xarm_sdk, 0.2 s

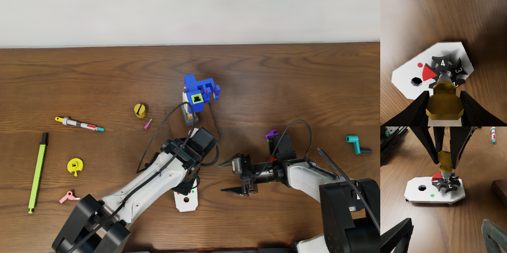R 231 -64 80, -2 93 -38, 100 2 1, 69. L 227 52 83, 2 0 -100, 91 -41 2, 29. Camera 50 42 932, 38 -1 -93, -3 -100 0
right.set_servo_cartesian([230.7, -63.7, 79.5, 179.0, -67.8, 92.3])
right.set_gripper_position(655)
left.set_servo_cartesian([227.2, 52.4, 82.8, 178.9, -0.3, 65.9])
left.set_gripper_position(278)

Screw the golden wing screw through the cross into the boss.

right.set_servo_cartesian([230.8, -63.8, 79.4, 179.3, -67.8, 92.0])
right.set_gripper_position(667)
left.set_servo_cartesian([228.8, 52.7, 79.8, 178.8, -0.3, 65.6])
left.set_gripper_position(0)
